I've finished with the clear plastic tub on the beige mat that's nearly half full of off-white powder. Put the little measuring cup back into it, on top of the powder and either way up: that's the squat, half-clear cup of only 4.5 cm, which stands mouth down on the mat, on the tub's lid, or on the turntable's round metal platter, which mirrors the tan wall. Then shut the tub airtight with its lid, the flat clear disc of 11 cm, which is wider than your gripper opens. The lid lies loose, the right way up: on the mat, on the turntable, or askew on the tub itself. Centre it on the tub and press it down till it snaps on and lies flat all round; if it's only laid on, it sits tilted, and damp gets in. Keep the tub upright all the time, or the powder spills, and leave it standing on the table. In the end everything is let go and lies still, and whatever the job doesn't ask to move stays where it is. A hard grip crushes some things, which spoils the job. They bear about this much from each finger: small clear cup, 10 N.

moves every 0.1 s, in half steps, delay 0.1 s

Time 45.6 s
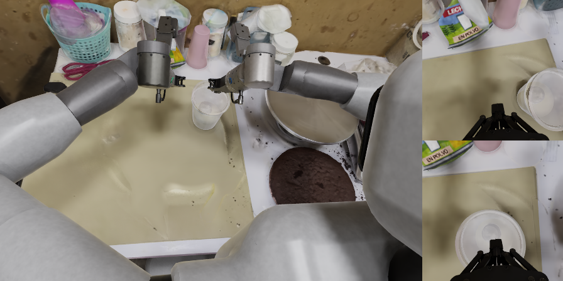C557 R528650385485586549599512509000e614585327 L497647385515580559599487492000e436592287

R494512504 L466502500
R496512504 L468502502
R496512504 L470502502
R498512504 L470502502
R500510504 L468502502
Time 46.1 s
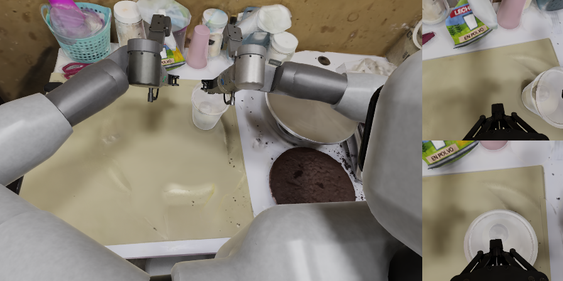C557 R524651385485586549599512509000e610585327 L493646385515579559599487492000e434591285

R504508504 L474504502
R508512504 L478504501
R510514503 L482504501
R510516503 L482504501
R510514503 L484504501
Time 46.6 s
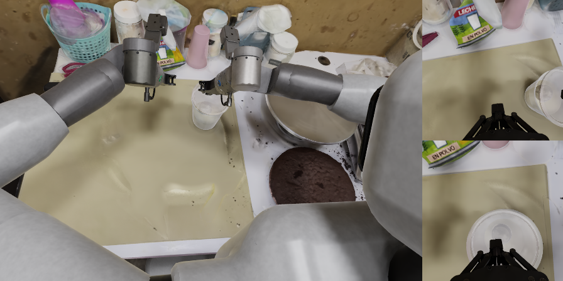C557 R523653385485586549599512509000e609586327 L492646385515579559599488492000e433591284

R510512503 L484504501
R512510503e504512496 L488504501
R512512501e506514496 L492502500
R514514499 L496502500
R514514499
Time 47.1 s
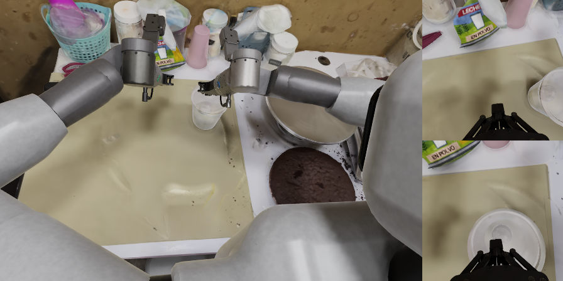C557 R523654385485586549599512509000e609588327 L490647385513580559599489493000e433591284

R516516499
R516518497
R518518497
R518520495
R518522495
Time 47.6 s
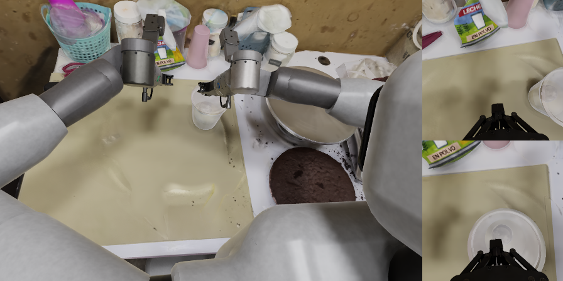C557 R523654385485585550599513509000e609588327 L490647385513580559599489493000e433591284

R518524495
R520526495
R520526495
R520524495
R520524493
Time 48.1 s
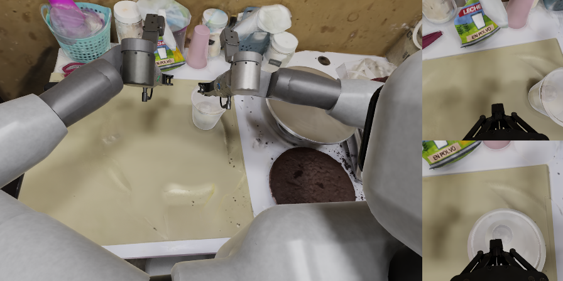C557 R523654385484585550599513509000e609588327 L490647385513580559599489493000e433591284

R520524495
R520524495
R520524495
R520524495
R520524495
R520524495
R520524495
R520524495
R520524495
R520524495
R516514499
R512504503
R512502505
R512492503
R512482503
R510472505
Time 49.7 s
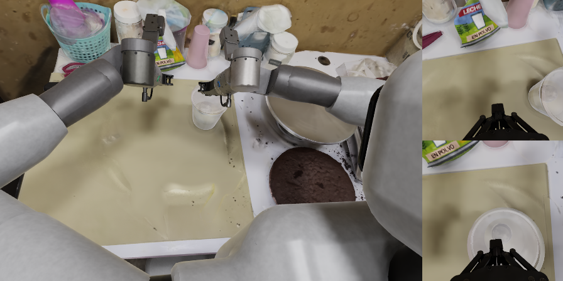C557 R523653385485586549599512509000e609587327 L490647385513580559599489493000e433591284

R512470507
R515476509
R512488507
R514498507
R514502505
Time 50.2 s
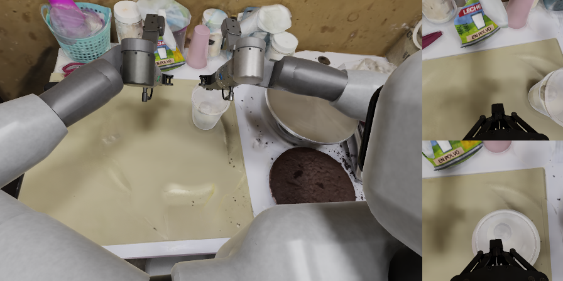C557 R523647385485586549599512509000e609585328 L490647385513580559599489493000e433591284

R514502507
R512502507
R512502507
R510502505
R506502502
R504502502
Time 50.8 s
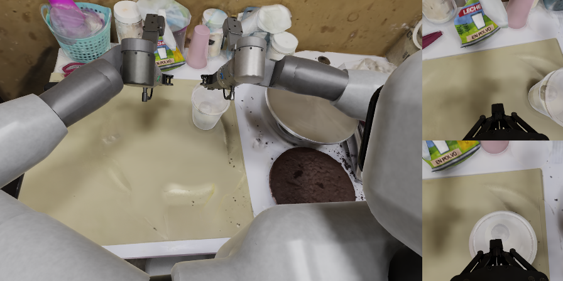C557 R524647386486586549599511508000e609585328 L490647385513580559599489493000e433591284

hold
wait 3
R496508506
R495514512
R489516511
R488516507
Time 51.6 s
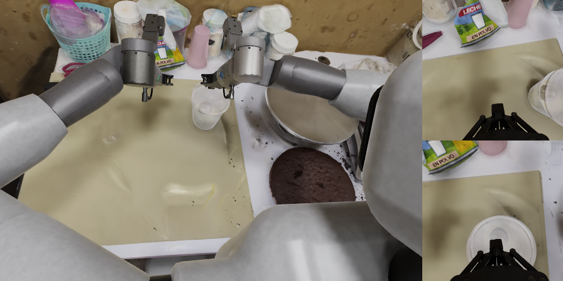C557 R524649388487586549599511507000e609585328 L490647385513580559599489493000e433591284

R488516507
R490514505
R492514500
R494514496
R496514494
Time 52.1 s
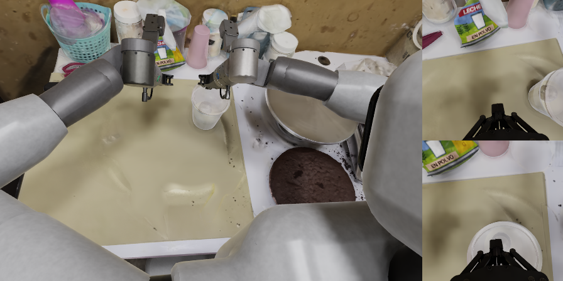C557 R523652390487586549599511507000e606586327 L490647385513580559599489493000e433591284

R496510496
R498508496
R498508494
R498510492
R500510494
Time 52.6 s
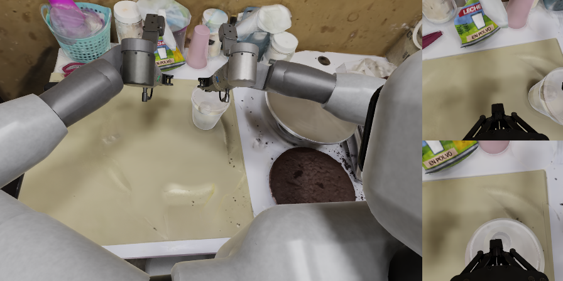C557 R523654389487586549599511508000e606587327 L490647385513580559599489493000e433591284

R502510494
R502512492
R504514492
R504516492
R503518490
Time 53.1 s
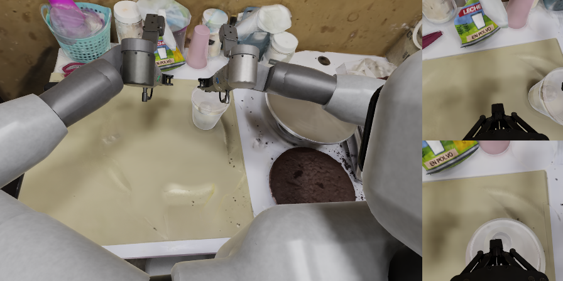C557 R523654389486585550599511508000e607587327 L490647385513580559599489493000e433591284

R505520490
R505522488
R505524488
R507526486
R507528486
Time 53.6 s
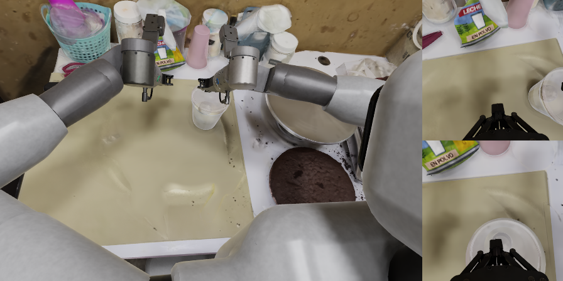C557 R523654389486585551599512508000e607588327 L490647385513580559599489493000e433591284

R507528486
R507528486
R507526486
R507526486
R507528486
R507528486
R507526486
R507526486
R507526486
R507526486
R507526486
R507526486
R507526486
R507526486
R505516490
R502506494
R498496498
R494486502
R498486492
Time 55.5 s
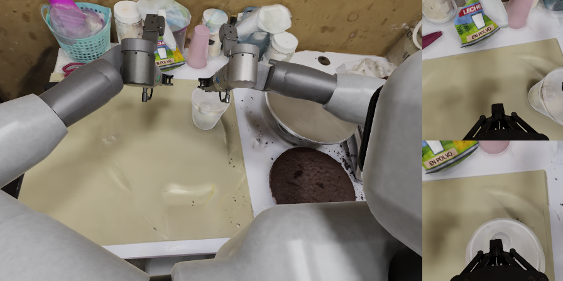C557 R523654389486586549599511508000e607587327 L490647385513580559599489493000e433591284

R499488484
R503496480
R505498484
R501506490
R498510496
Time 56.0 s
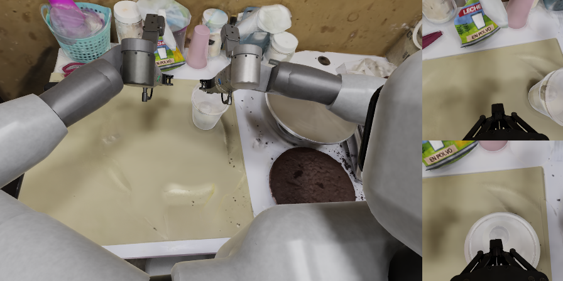C557 R524652386487586549599511508000e608587327 L490647385513580559599489493000e433591284

R498510498
R498510496
R500512492
R500512492
R501514490
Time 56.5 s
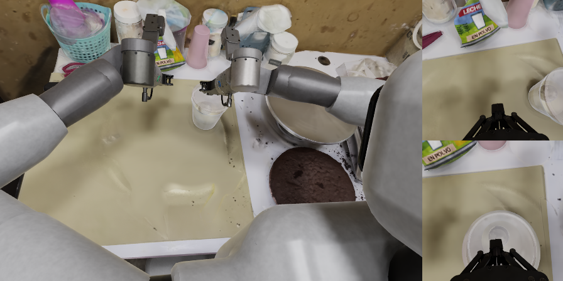C557 R524654386487586550599511507000e609588327 L490647385513580559599489493000e433591284

R501516490
R501518488
R503520488
R503522486
R503524486
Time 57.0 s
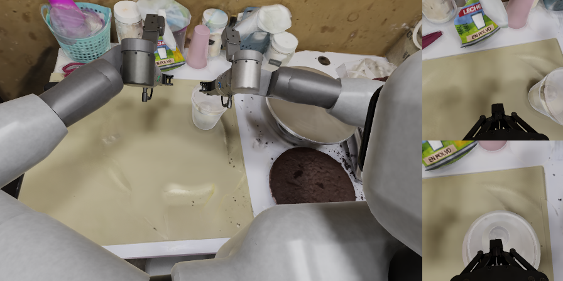C557 R524654386486585551599512507000e609588327 L490647385513580559599489493000e433591284

R505526484
R505528484
R507528482
R507528482
R505526484
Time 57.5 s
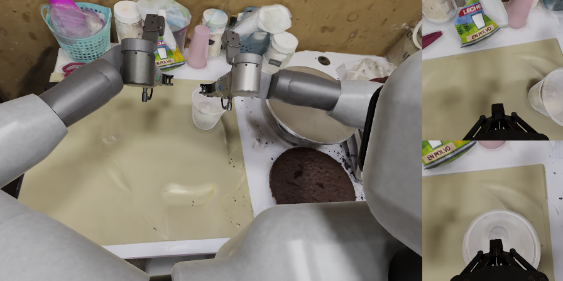C557 R524655386486585551599512508000e610589327 L490647385513580559599489493000e433591284

R507528484
R507528484
R507528484
R507528484
R507528484
R507528484
R507528484
R507528484
R507528484
R507528484
R507528484
R507528484
R507528484
R507528484
R507528484
R503518488
R500508494
R498498498
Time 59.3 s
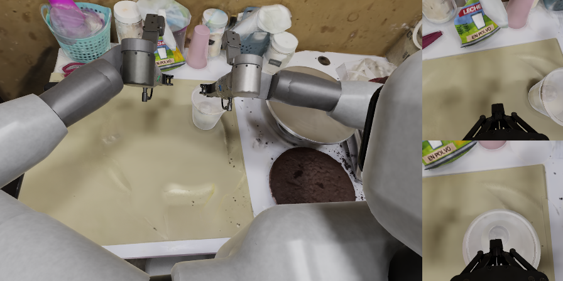C557 R524655386486585551599512508000e610589327 L490647385513580559599489493000e433591284

R496490502
R494480502
R492470500
R492466498
R494466498
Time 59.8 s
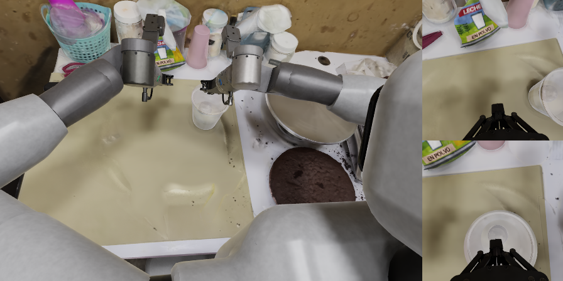C557 R525652386487586549599510507000e609587327 L490647385513580559599489493000e433591284

R496472500
R498484502
R498494500
hold
R498498498
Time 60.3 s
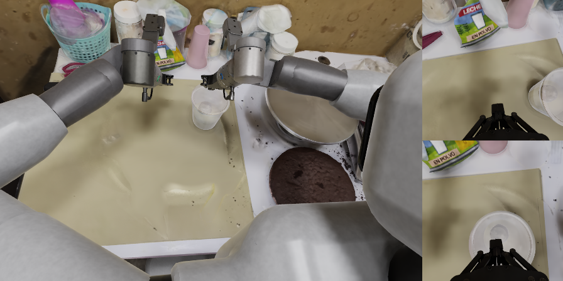C557 R524647386487586549599511508000e609585328 L490647385513580559599489493000e433591284

R498498498
R498498500
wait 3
R502488500500498500540 L496488500500500500540
R506476500500498500540 L492476500500500500540
R510468501502500500540 L488466503500500500540
R508470502502500500540 L488464503500500500540
R508470502500500502530 L488464505502500500531
R506478502500500500517 L492474504502500500517
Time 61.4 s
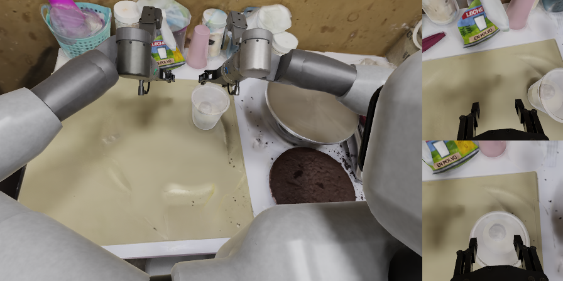C557 R526642386486586549599511508062e611583328 L488642384513580558599488493062e432589283

R508478502502500500505 L492474502502500500505
R506474500 L490470501
R508470502 L488466503
R508470502 L490466503
R510470501 L490466501
